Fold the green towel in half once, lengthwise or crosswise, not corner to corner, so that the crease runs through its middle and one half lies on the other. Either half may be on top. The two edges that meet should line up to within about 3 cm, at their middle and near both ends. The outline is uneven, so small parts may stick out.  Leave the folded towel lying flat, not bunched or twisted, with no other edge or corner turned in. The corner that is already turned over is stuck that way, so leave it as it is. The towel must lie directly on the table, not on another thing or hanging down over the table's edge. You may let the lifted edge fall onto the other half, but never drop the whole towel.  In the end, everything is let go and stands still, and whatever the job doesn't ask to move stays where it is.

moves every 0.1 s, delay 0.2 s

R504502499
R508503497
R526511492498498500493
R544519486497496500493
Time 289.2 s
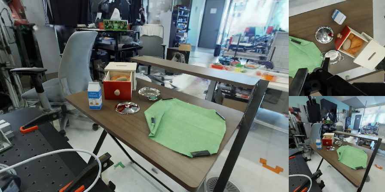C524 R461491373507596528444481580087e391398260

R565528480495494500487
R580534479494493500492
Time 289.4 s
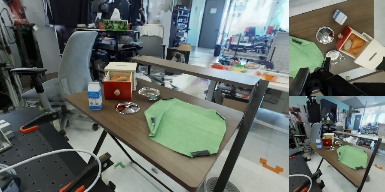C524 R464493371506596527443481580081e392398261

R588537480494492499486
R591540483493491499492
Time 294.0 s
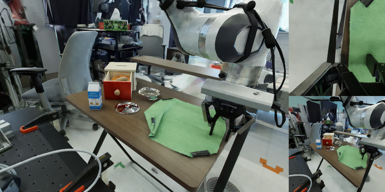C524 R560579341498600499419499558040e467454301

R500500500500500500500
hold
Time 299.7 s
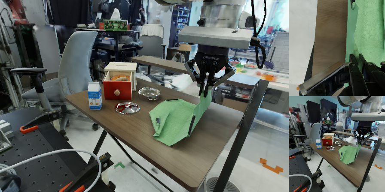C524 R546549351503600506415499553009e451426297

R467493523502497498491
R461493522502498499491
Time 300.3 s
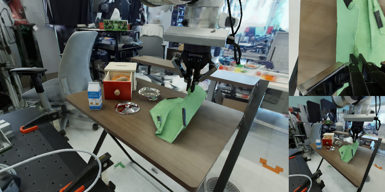C524 R536549361504600508414500550009e447425300

R453513516499498500492
R457515515499498500491
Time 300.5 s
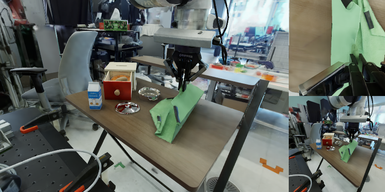C524 R529552365503600507413500549009e445424302

R460521514499498500491
R464526513499498500491
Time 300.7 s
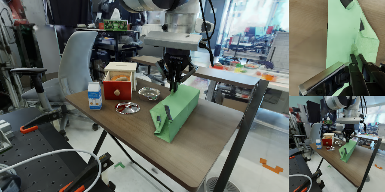C524 R524554367503600506412500548009e444424303

R470528511499499500491
R476531509498499500492
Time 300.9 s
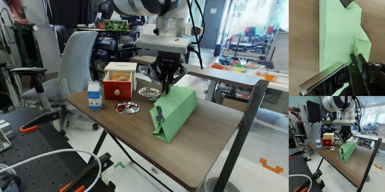C524 R518558370502600505412500547009e443424305

R481530507
R485527506499500500491
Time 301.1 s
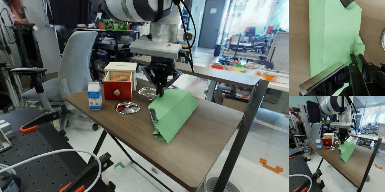C524 R515562372502600504412500547009e443426307

R489521505
R492517504
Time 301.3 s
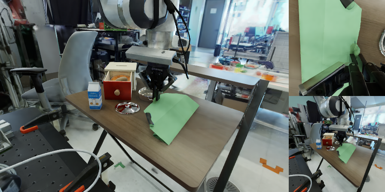C524 R513566373501600503411500546009e444427309

R495513505500500500492
R496511505
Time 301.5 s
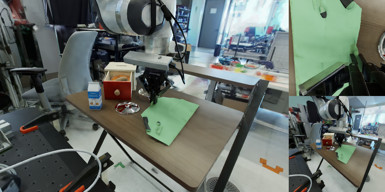C524 R512569373501600502411500546009e444429310

R497510505
R497509505
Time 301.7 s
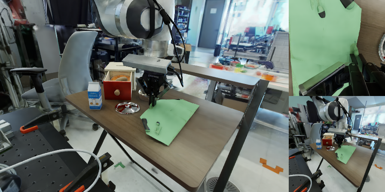C524 R511571373500600502411500546009e445430311

R497510505
R497510505500500500491
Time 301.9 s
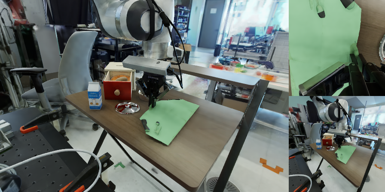C524 R511572373500600502411500546009e445431311

R497508505
R497506505
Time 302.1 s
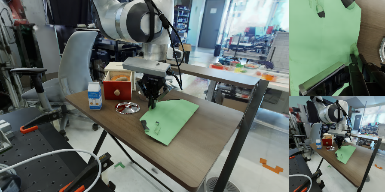C524 R511573373500600501411500546009e445431311

R498503505
R498501504
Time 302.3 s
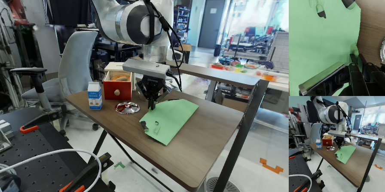C524 R511574373500600501411500546009e445432312

R498501504
R497501503
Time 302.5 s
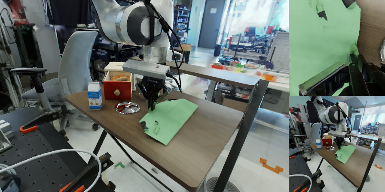C524 R511575374500600501411500546009e445432312

R497501503
R498501502
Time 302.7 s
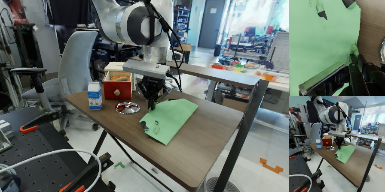C524 R510575374500600501411500546009e445433312

hold
hold
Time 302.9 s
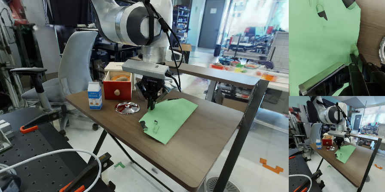C524 R510575374500600501411500546009e445433312

R500500499500500500523
R500500499500500500523
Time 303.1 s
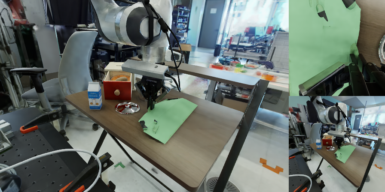C524 R510575375500600501411500546009e445433312

R500499499500500500521
R500499499500500500511
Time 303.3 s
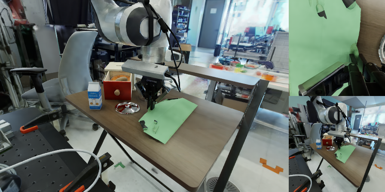C524 R510575375500600501411500546020e445433312

hold
hold
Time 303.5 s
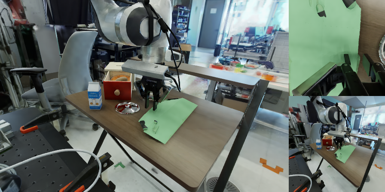C524 R510575375500600501411500546031e445433312

hold
hold
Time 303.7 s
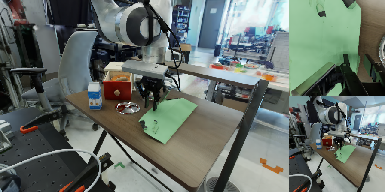C524 R510575375500600501411500546031e446433312

hold
hold
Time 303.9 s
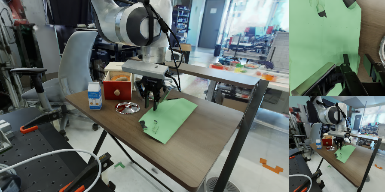C524 R510575375500600501411500546031e446433312

hold
hold
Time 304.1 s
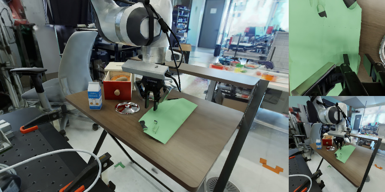C524 R510575374500600501411500546031e446433312

R499490499
R499481499
R497461497500500500513
R494442494500500500513
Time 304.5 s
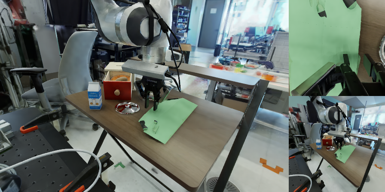C524 R510574375501600502411500546031e445432312

R486427486499500501532
R479419480499500502523
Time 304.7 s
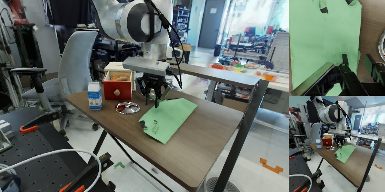C524 R512569376502600503411501546044e444429310

R474422475498500502540
R472429472498500502535
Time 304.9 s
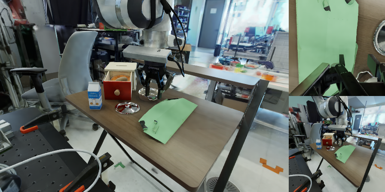C524 R511558375502600503411501546053e440424307

R473447474498500502526
R476462477499500502517
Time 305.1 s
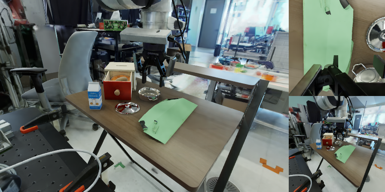C524 R509547373502600503411501546072e436417302

R481479482499501502509
R486491486
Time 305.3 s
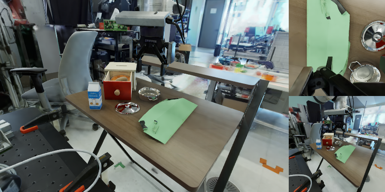C524 R506540371502600503411500546089e432413298

R489497490
R492498492
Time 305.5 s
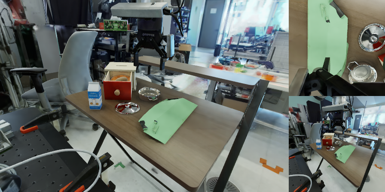C524 R505538369502600503411500546089e430411296

R493498494
R494497495
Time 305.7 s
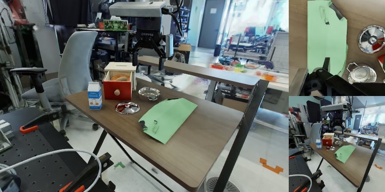C524 R504538369502600503411500546089e430411296

R495496495
R496496496
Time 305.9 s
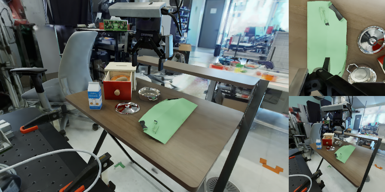C524 R504538368501600502411500547089e430411296

R497497498
R498498499
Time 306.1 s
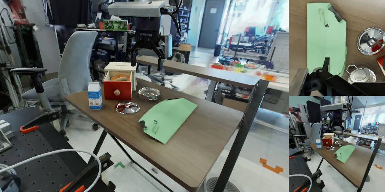C524 R503538368501600502412500547089e430410295

hold
hold
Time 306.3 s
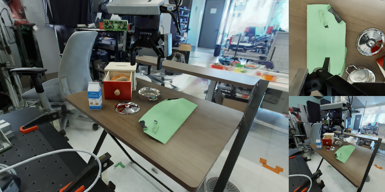C524 R503537367500600502412500547089e429410295

hold
hold
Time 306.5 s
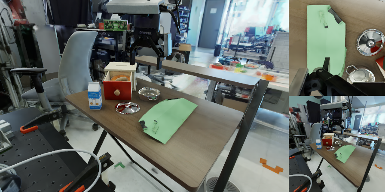C524 R503537367500600502412500547089e429410295

hold
hold
R500501502
R500501502
R500501502
R500501502
R500501502
R500501502
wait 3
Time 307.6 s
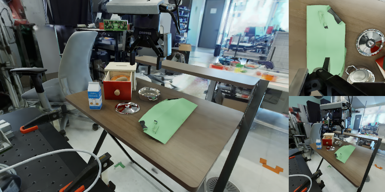C524 R503537367500600502412499547089e429410295

R502501500
hold
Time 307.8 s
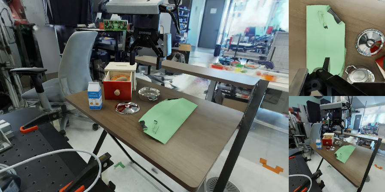C524 R503537367500600502412499547089e429410295

hold
hold
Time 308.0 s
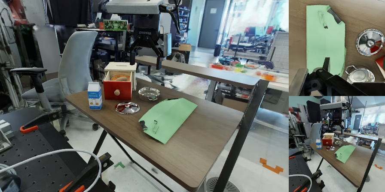C524 R503537367500600502412499547089e429410295

hold
hold
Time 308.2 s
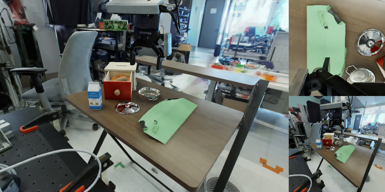C524 R503537367500600502412499547089e429410295

hold
hold
